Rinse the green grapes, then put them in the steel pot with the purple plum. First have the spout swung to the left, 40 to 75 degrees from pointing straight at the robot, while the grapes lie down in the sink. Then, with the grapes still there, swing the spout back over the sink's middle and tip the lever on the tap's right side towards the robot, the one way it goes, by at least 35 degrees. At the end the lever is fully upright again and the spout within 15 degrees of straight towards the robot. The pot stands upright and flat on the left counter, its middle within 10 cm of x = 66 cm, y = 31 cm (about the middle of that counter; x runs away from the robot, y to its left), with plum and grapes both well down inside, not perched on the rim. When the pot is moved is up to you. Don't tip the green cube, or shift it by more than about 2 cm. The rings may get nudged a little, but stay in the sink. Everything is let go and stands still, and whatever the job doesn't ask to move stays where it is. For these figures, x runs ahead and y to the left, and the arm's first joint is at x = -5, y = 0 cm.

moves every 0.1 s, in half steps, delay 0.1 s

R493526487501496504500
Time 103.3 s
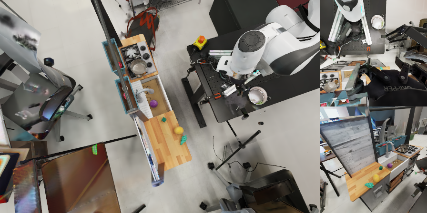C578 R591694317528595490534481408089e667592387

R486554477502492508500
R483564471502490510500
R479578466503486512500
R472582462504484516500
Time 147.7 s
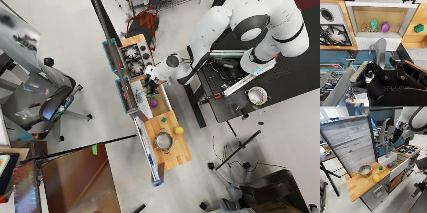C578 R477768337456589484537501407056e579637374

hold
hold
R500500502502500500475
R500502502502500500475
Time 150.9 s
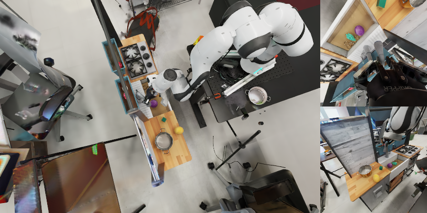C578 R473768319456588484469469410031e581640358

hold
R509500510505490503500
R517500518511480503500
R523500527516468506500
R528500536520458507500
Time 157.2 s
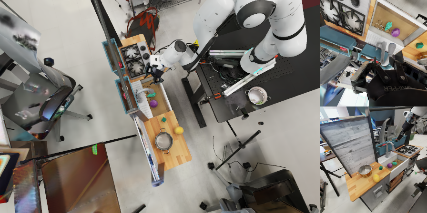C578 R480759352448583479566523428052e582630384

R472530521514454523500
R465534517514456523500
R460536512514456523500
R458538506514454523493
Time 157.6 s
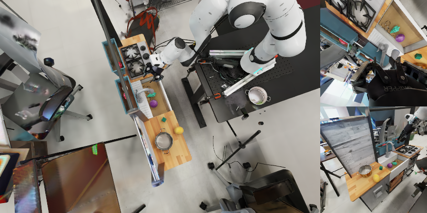C578 R477763356446580475577535446052e579637388

R457538500513454526493
R453540495513456526491
R452540489511456526500e483598564
R452542481511456526495e487606573
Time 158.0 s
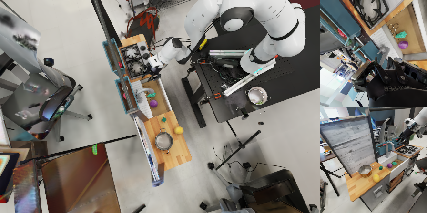C578 R473770357444577470582547468043e576647393

R450540481509456527500
R450540488511460526495
R447534493511464526500e505624569
R448524496508474523500
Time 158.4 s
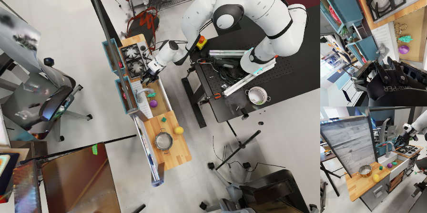C578 R470777353445574461582557491038e574661402

R451520492507478519500
R455514486506482515500e481580433
R459504477503482514500e482572426
R460496473503484512500
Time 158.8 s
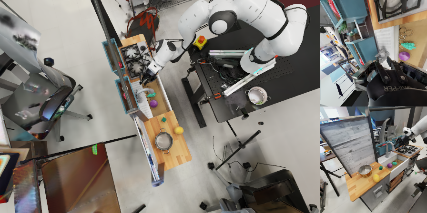C578 R467783354444572458577563504036e574673403

R467496473501486512500
R476502479499486511500
R484506485498486509500
R488506493498488507500
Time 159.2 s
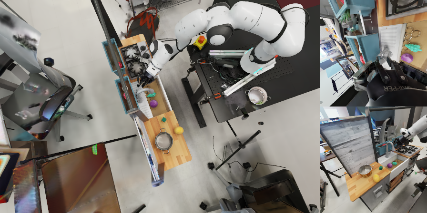C578 R463784350444570456574567512036e572679395

R489500497497494505500
R489494497
R492490500
R495488503
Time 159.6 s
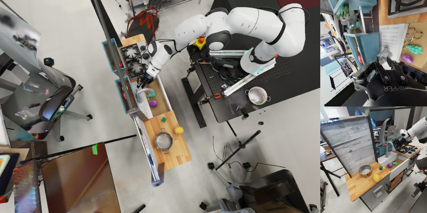C578 R463786349444569455572568515036e573685392

R495486503
R497490505
R498494507
R499498504
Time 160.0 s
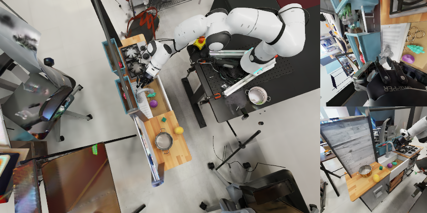C578 R462784348444568454571569515036e573686392

hold
hold
hold
hold
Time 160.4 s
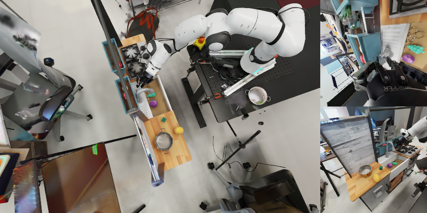C578 R462784349444568454571569514036e573687392

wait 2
R494510493503502503500
R486522487507506504500
R479532481510510506500
R476540477510512508500
R478536477510512508500
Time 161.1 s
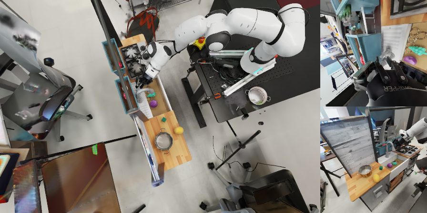C578 R459786348441568457570570514036e573688393

R481532480510510508500
R493524487507506504500
R501512494
R512512497e506502525
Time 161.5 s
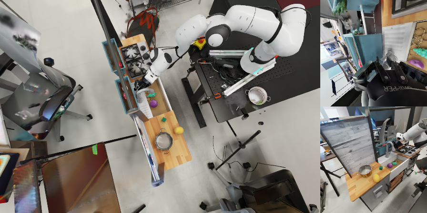C578 R456791345436567463569572512036e575691396

R521516493e507500529
R525516492
R527520491
R530522488
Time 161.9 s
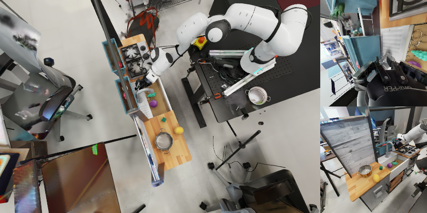C578 R458793347435567463568573513037e576693400

R532520486
R526512481
R522504480
R519500479
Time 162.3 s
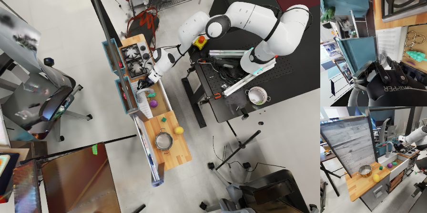C578 R462797349436567464568572512037e578696405

R519498477
R517494475
R517494477
R518494479
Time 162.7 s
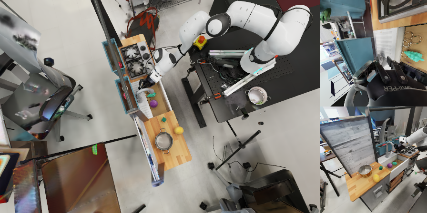C578 R463799350436567464568572512037e579697407

R515492478
R513490476
R508488475
R506486474
